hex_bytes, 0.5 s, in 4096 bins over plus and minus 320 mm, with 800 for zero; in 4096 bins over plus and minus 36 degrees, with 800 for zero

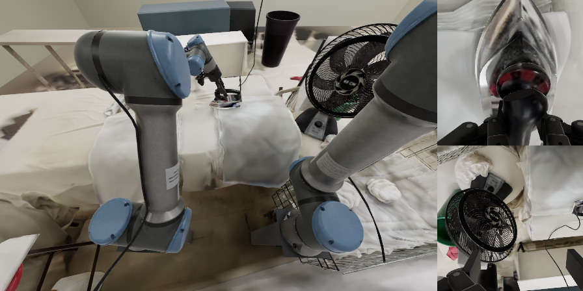R 549 -62 296, -2 88 48, -100 -2 0, 87. L 34 539 756, 47 88 -1, -9 6 99, 31. Camera 660, -1 82 57, 100 1 0

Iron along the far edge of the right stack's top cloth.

8008008008008008000048B27FF7B580B8277E1FEB
